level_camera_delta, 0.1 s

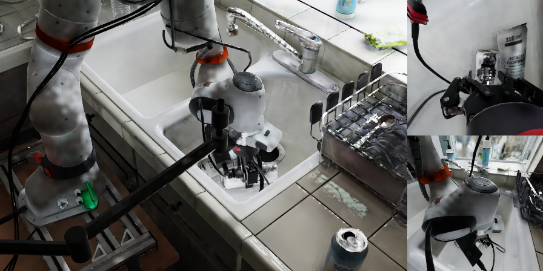R 120 996 860, 6 100 3, -22 -2 98, 77. Camera 832, 0 70 72, 100 0 0

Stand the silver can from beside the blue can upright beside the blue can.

R506505504501500500480
